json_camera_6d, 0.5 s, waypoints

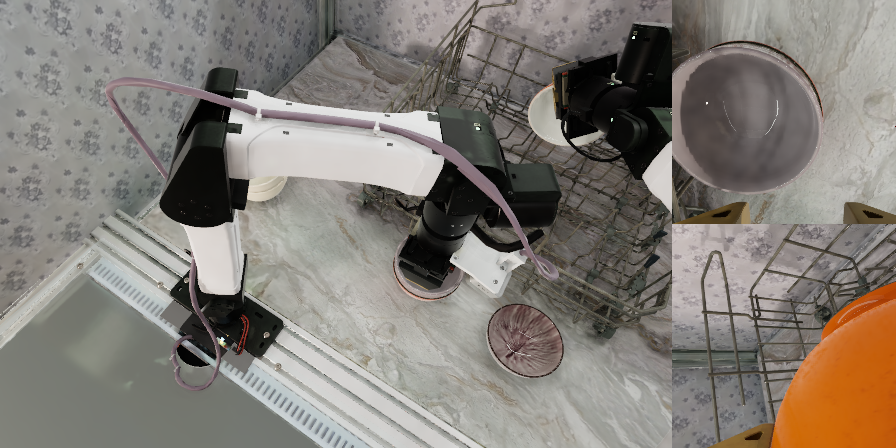R 338 -211 648, -3 -51 86, 29 82 49, 12. L 132 53 611, 5 45 89, -52 77 -36, 36. Camera 706, 1 -53 -85
{"right": {"position": [0.338, -0.211, 0.648], "rotation": [0.956, -0.265, -0.123, 0.291, 0.820, 0.492], "gripper": 0.012}, "left": {"position": [0.132, 0.053, 0.611], "rotation": [0.853, 0.447, -0.269, -0.519, 0.774, -0.363], "gripper": 0.036}}

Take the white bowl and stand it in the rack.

{"right": {"position": [0.347, -0.211, 0.652], "rotation": [0.956, -0.250, -0.153, 0.294, 0.820, 0.491], "gripper": 0.000}, "left": {"position": [0.128, 0.059, 0.618], "rotation": [0.843, 0.474, -0.254, -0.537, 0.745, -0.396], "gripper": 0.037}}
